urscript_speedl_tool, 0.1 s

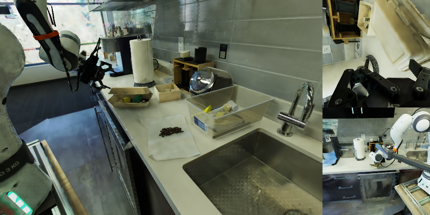R -279 275 877, 68 58 45, -47 81 -35, 88. Camera 418, -2 46 89, 100 5 0

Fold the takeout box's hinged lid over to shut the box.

speedl(in_tool([0.011, 0.017, -0.016, 0.00, 0.00, 0.00]), a=5)
rq_move(3)
